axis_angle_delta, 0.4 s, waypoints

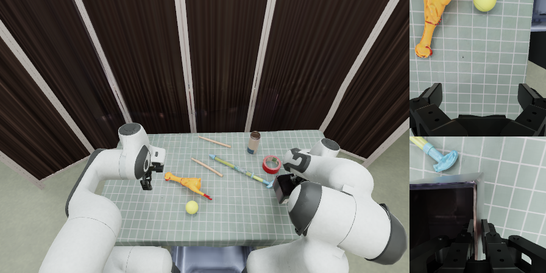R 384 -438 154, -1 9 -100, 14 -99 -9, 8. L 331 251 313, -1 1 -100, -100 -1 1, 85. Camera -116 -9 1147, 63 3 -77, 1 -100 -3

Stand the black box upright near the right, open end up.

right position: 0.1 -4.0 -3.0; rotation: -1.00 0.10 -0.01 1.5; gripper: 0.8
